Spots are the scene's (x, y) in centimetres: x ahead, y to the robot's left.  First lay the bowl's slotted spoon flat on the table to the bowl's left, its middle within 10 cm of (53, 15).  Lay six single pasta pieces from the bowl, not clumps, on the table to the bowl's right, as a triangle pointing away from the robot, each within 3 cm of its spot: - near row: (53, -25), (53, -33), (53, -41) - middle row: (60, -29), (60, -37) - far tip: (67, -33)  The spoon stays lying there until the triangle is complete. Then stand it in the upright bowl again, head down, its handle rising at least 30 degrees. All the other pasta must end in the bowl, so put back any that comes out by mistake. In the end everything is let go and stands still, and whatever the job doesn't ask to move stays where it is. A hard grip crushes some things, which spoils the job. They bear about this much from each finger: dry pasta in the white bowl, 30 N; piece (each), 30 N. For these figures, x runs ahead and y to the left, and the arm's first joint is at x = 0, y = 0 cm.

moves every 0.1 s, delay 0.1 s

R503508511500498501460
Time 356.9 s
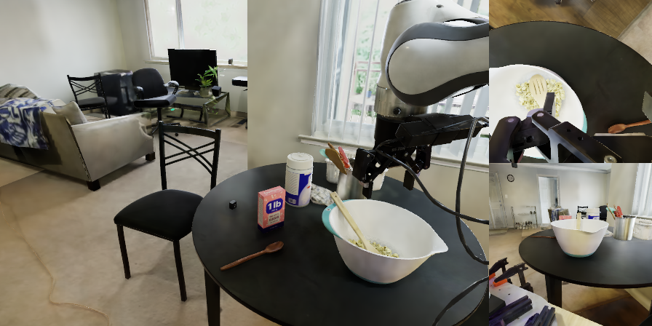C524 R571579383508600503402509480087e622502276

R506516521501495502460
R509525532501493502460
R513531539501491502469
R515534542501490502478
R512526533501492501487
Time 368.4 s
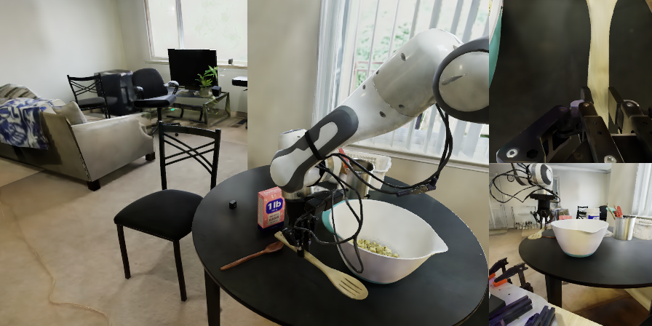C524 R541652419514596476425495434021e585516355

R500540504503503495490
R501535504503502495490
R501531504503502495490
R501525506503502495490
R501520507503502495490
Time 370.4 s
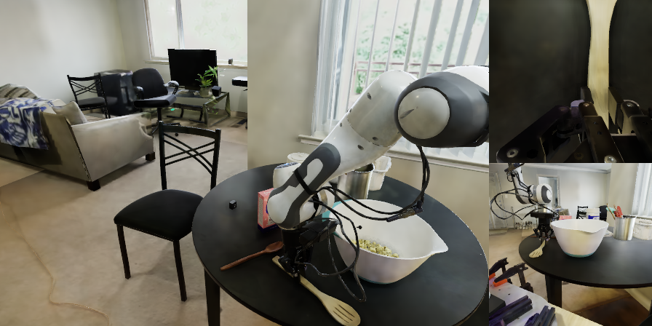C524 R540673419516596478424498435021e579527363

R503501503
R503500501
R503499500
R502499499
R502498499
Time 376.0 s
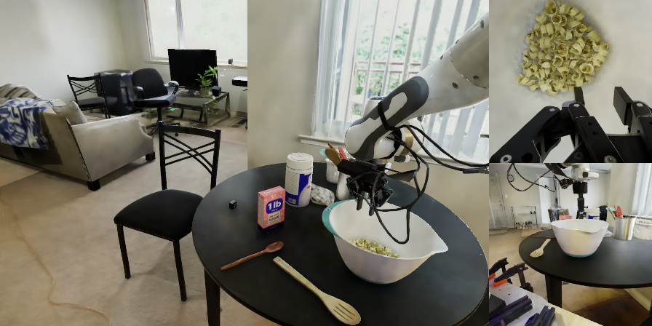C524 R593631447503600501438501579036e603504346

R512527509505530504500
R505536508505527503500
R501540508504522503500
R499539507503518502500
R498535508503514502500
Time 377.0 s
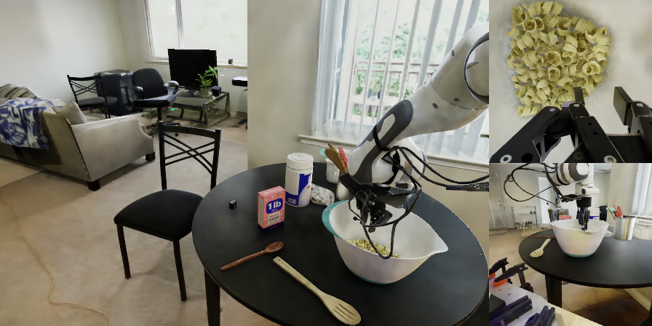C524 R596648448499600506468494595036e600509353

R498516507501504500500
R498516507501504500500
R498516508501504501500
R498513509502504501500
R499510509502503501500
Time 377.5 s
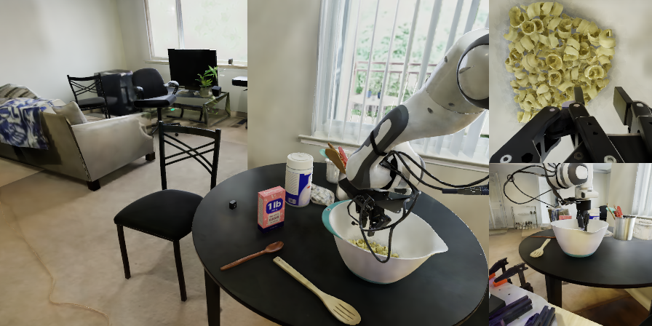C524 R596651448499600506469495595036e599510355

R499508509502503500500
R498506509
R498505508
R498505508
R498505507
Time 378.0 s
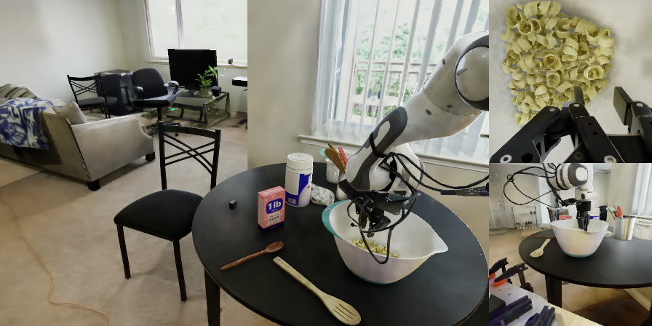C524 R596652449499600507470493595036e599511356

R498505506
R499503504
R499501502
hold
hold
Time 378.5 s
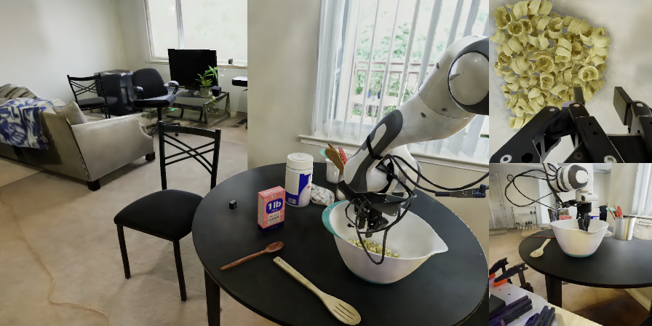C524 R596654450500600507471493596036e598512357

R499498499
R499499498
R500499498
R500499498
R500499498
R500499498
R501499498
R501499498
R501499498
R497507495501503502491
R494515492502506503491
R493522493503506503493
R494528495502504502500
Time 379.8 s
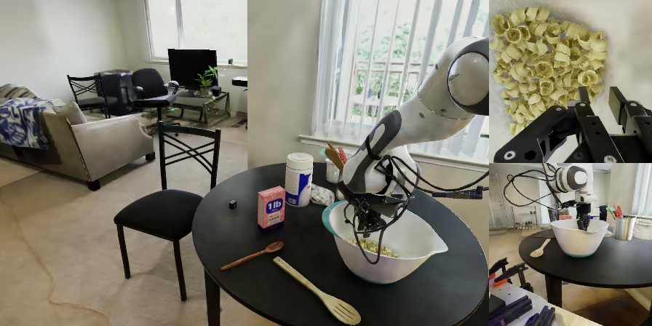C524 R594655449497600509476491597027e597513358

R497527498
R500525501
R502517502
R502510503499500500500
R502505501496499499500
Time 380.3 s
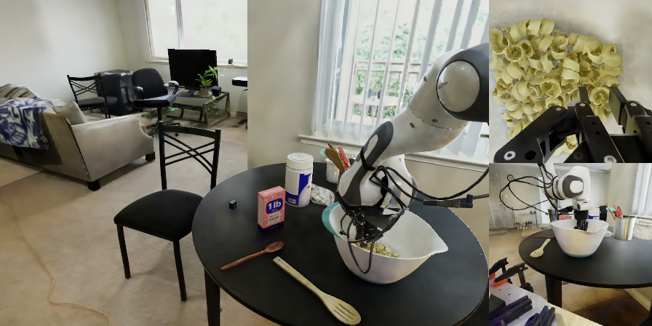C524 R593663447498600509478490597027e596515361

R502503498493499498500
R503503493492499498500
R505503489491499497500
R507503485493499497500
R507502483495499497500
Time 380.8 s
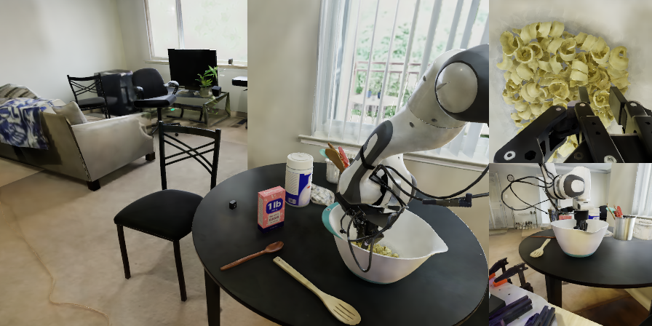C524 R593663444498600503479497598027e595515361

R507501481497499497500
R508500477497499497500
R508498475498498498500
R508496474
R508496472
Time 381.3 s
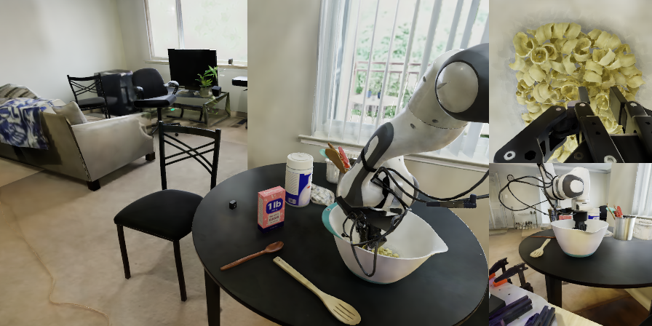C524 R594664440499600501479499598027e595514359

R509498470
R508499474499498498500
R507500480499498498500
R505491488499496498500
R504482494498495498500
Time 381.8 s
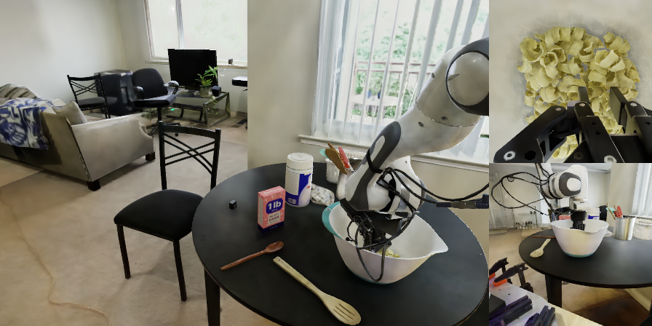C524 R595663435499600501479498598027e597512356

R504481497498488498500
R502481499498481499500
R502485501499475499500
R503489503498472499500
R503491505498470499500
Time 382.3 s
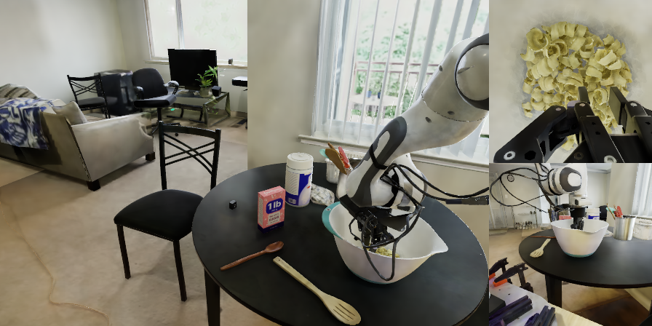C524 R595658436500600502461498592027e598510354

R502493508498470500500
R502493511498469500500
R502493511498469500500
R502494512498469499500
R502495511498469499500
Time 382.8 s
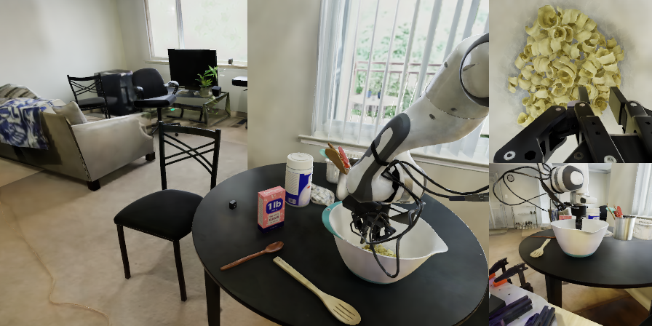C524 R594656439499600502433498574027e600510355

R502496512498469499500
R502497512498469499500
R503498512498469499500
R504499513498469498500
R504500513498469498500
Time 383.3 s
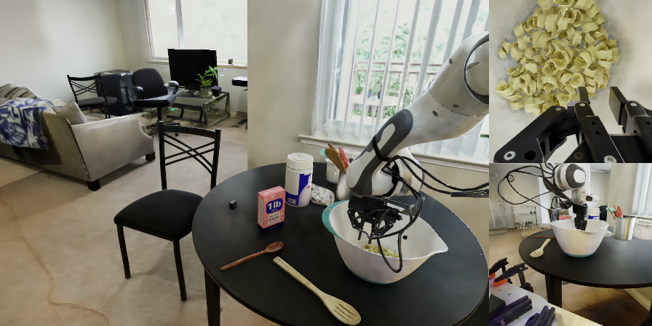C524 R594654443499600502412498547027e602510356

R503501514498469498500
R503502514498469499500
R503503514498469499500
R504503511498477499500
R505503511498477498500
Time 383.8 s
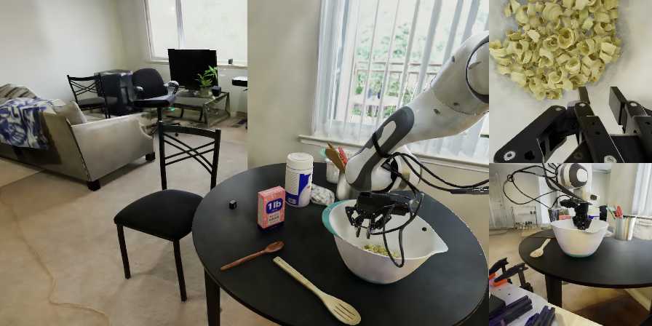C524 R593653446498600501401498516027e604511357

R504502512498476498500
R504502510498480498500
R504503510498482499500
R505503509499484499500
R505503507499487499500
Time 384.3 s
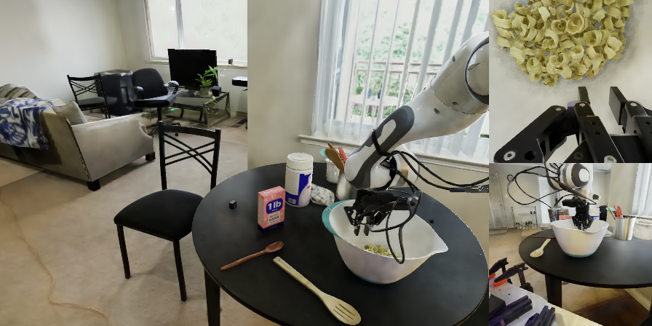C524 R592653448498600501400498496027e605512359

R505503506498491498500
R505503505498493498500
R505503505498494498500
R505504504499495499500
R505504504499495499500
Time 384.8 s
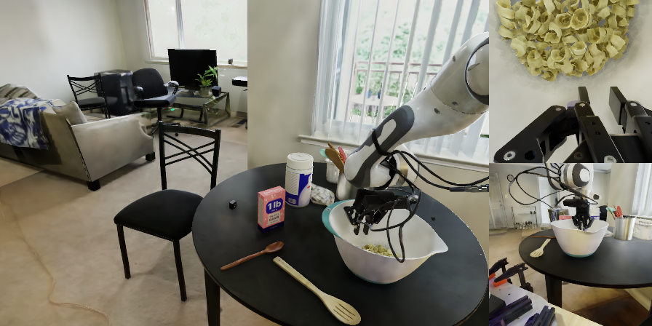C524 R593653449499600501400499491027e605512359

R505504503499496499500
R503502503
R501501502
hold
hold
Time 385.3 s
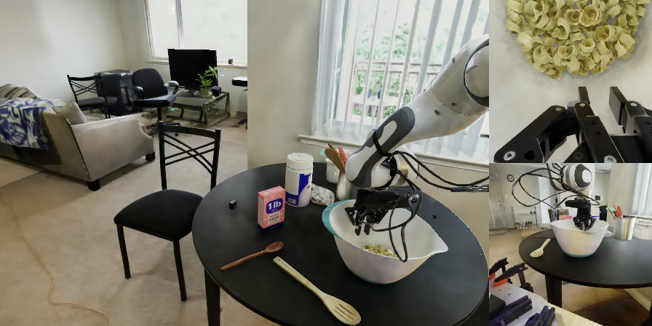C524 R594654450500600500401500488027e606513361

hold
hold
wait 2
R500503499499496500473
R500507500498492499473
R499515501497489499475
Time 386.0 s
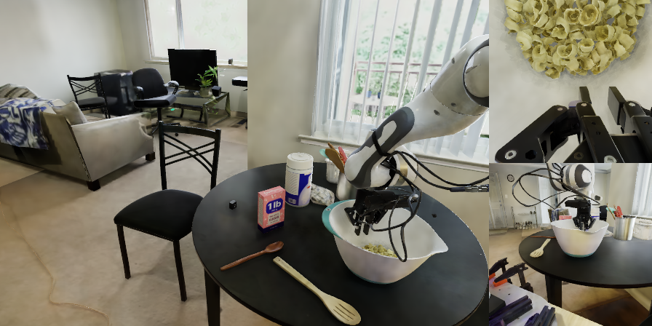C524 R594654450500600499401500484015e606514362

R499522503497488499485
R499530504498492500493
R500535504498495500500
R500532504
R499527506
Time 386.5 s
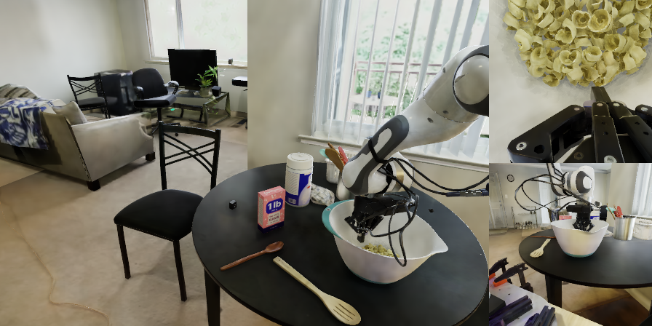C524 R594663448501600494403500475000e605518366

R499517507
R499509506
R500504501497500499500
R501501495493500498500
R502501489488500497500
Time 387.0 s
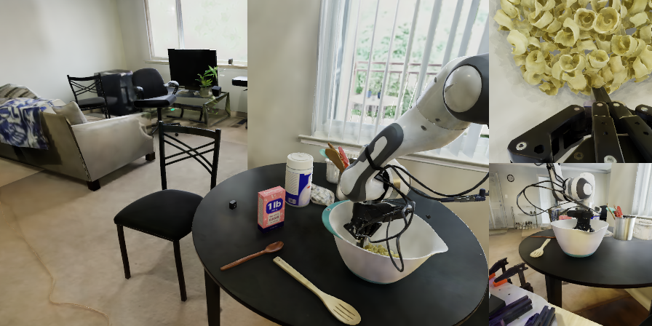C524 R594667448502600491403499474000e605521369

R502502486485500496500
R503503486488501496500
R503505486491501496500
R502505490495502497500
R502506489497502497500
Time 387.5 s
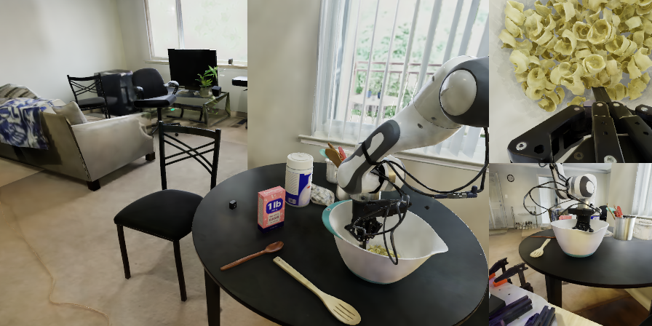C524 R595667443505597478404498473000e605522370

R502505488498502498500
R502506486499502498500
R502508487499502498500
R502510487499502498500
R502513488501502498500
R501515488503502499500
R501514488502502499500
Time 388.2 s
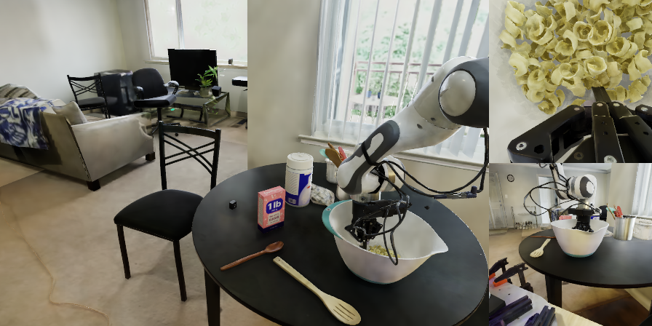C524 R595668443505597478404498472000e605523370

R501512489502502499500
R501510488
R501510488
R501510488
R501509488
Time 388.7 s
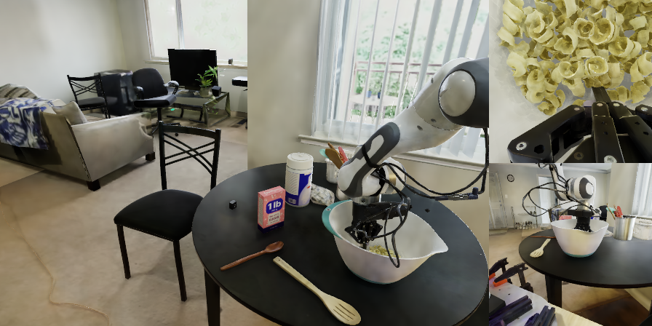C524 R595668443504598480404499472000e605523370

R501508488
R501505490
R500503493
hold
R500495508
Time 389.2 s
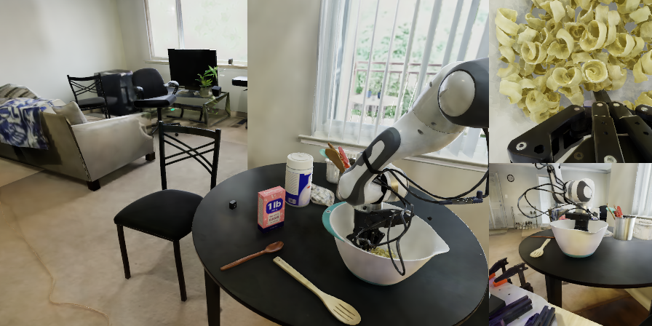C524 R595672437505597478403499474000e604523370

R500493511
R500493510
R500494509
R500495506
R499496503
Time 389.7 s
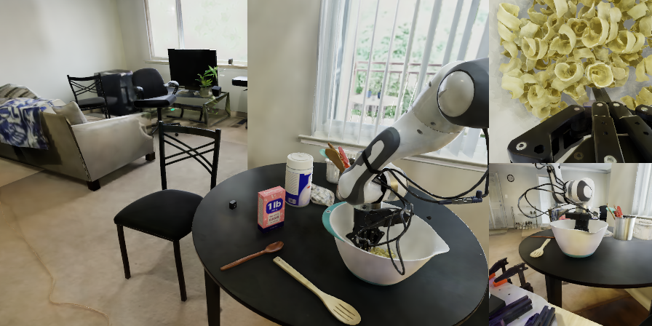C524 R595671440505598480403500474000e604523370

R500498501
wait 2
R500500498
R501500495500500500500
R501501492502500501500
R502501491
R502501489
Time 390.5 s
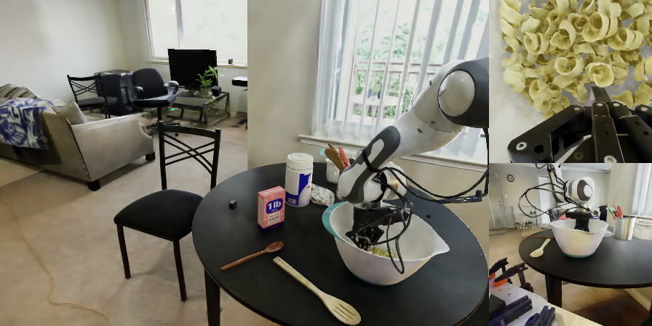C524 R595671440505598481403500474000e604522370

R502500488
R502500488
R502499489
R502499492
R501500493
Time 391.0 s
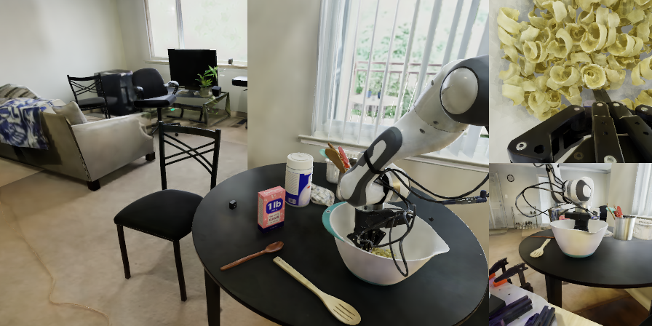C524 R595671438505598481403500474000e604521369

R501500493
R501500494
R501500494
R501500494
R501500495
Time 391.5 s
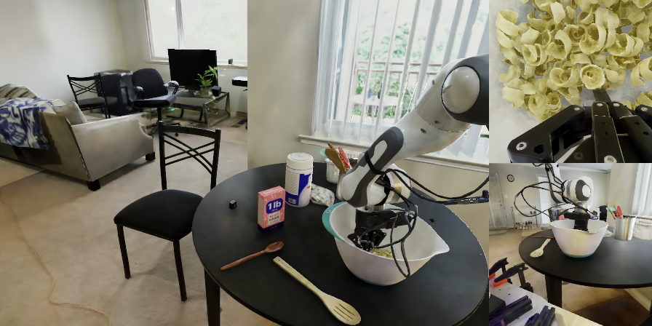C524 R596671437505598482403500474000e604521369

R501500497
hold
hold
hold
hold
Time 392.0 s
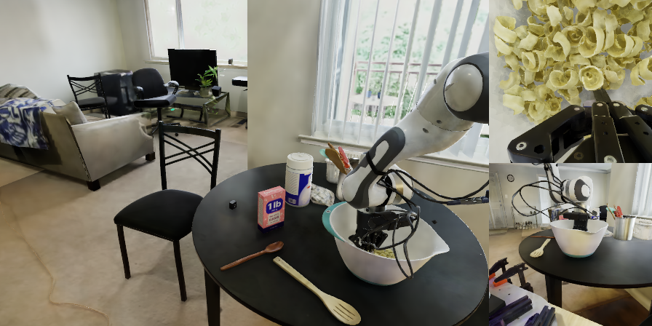C524 R596671436505598482403500475000e605520368

hold
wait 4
R499500497
R500500494
R501500490503500501500
R502500487504500501500
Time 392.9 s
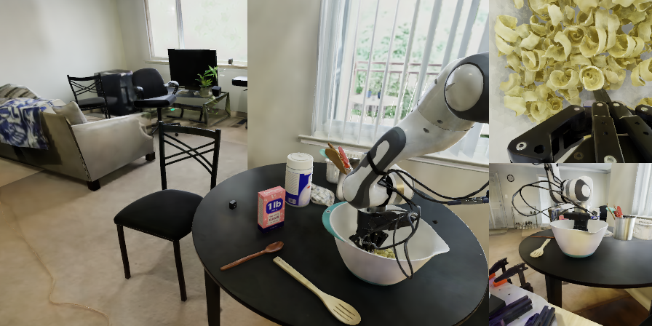C524 R596671436504598483403500474000e605520368

R503499484502500501500
R503498482498500500500
R502497487
R500497492
R499487499
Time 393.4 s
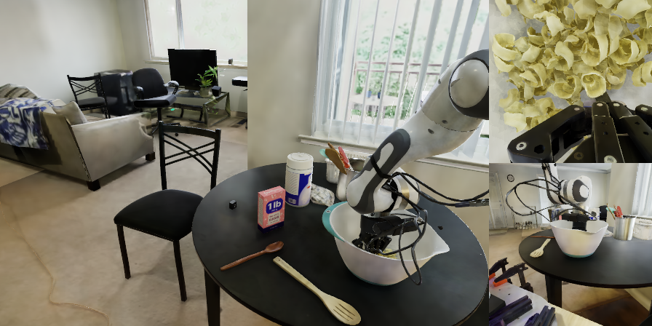C524 R597671433504599484403500474000e606518366

R498478503
R494462506499503500500
R491451509500505499500
R489457510503512499500
R486467509505519498500
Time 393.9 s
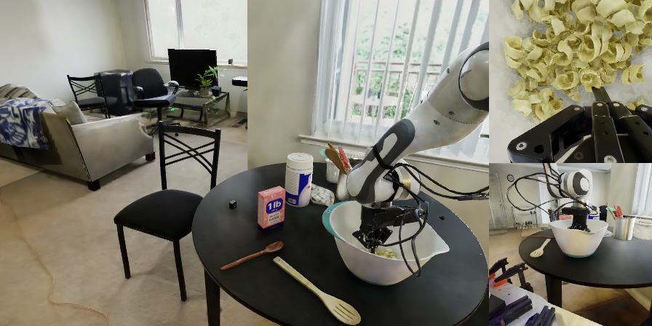C524 R596661435504599485403500476000e606514362

R484481506506524498500
R483491504506527498500
R483495505507528498500
R484497507508527499500
R488497507506521499500
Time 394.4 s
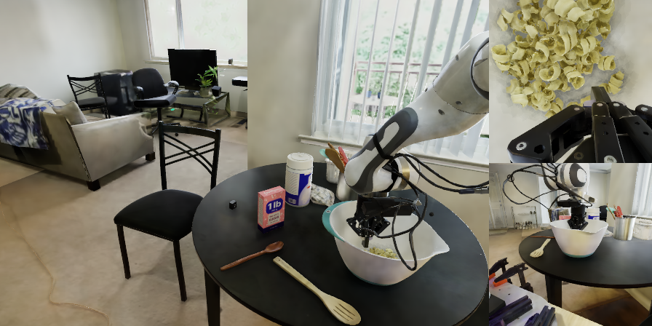C524 R591656437501600491400502505000e605510357

R490496506506519499500
R491496507505518499500
R490495507506518500500
R491496506505515500500
R491496505505514500500
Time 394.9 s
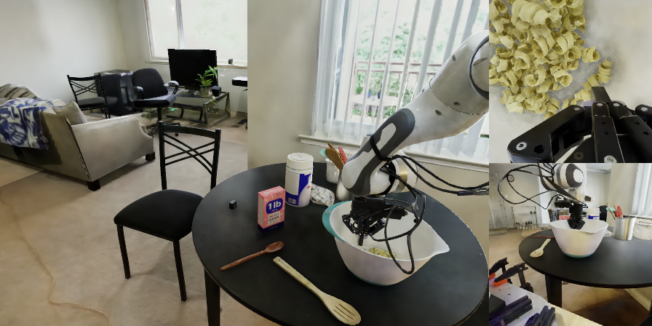C524 R588655438500600496403501523000e603510356

R491496505505515500500
R493497505504512500500
R494497504503508500500
R496498503502505500500
R497498503502504500500
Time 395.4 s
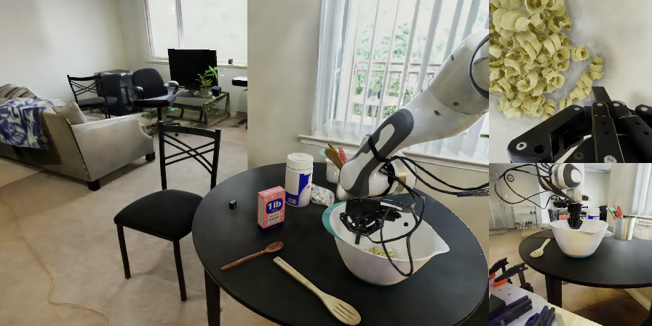C524 R586654439499600499405500532000e602509355

R498498503501504499500
R498498503501504499500
R497499503501503499500
R497499502
R499500502
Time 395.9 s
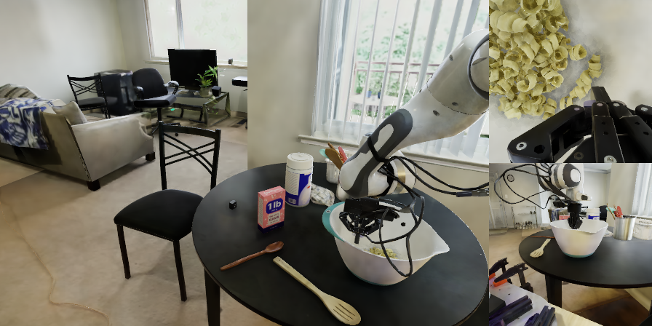C524 R585654439500600500406500535000e602509355

hold
hold
hold
hold
hold
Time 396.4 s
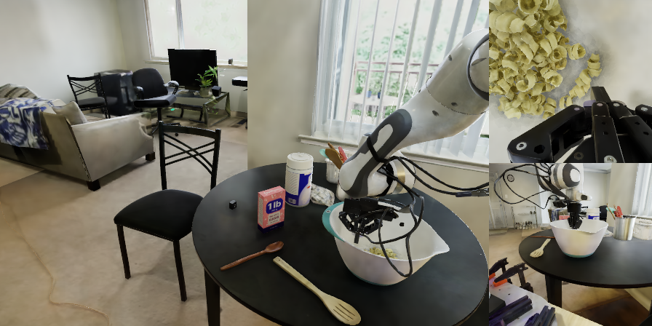C524 R586654439500600500407500536000e602509355

hold
R499505500501500504524
R498510498502500507524
R498519495504500512522
R499528492505499516513
R501533491505499518505
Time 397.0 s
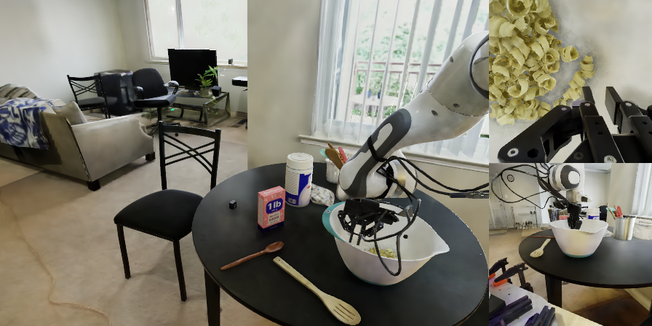C524 R584656439490599504408490538024e604510356

R502535492505498518500
R502526496504498513500
R500520498503498510500
R496515499503498508500
R493514500503498506500
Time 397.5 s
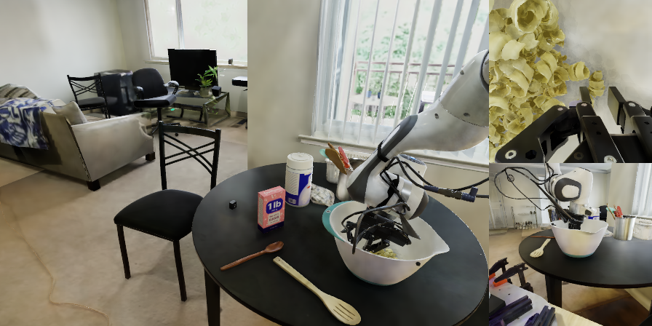C524 R585665436474596508411473538024e613514362

R493515501502498504500
R494514501501498503500
R494512502501498502500
R494510504501498502500
R495508505501498502500
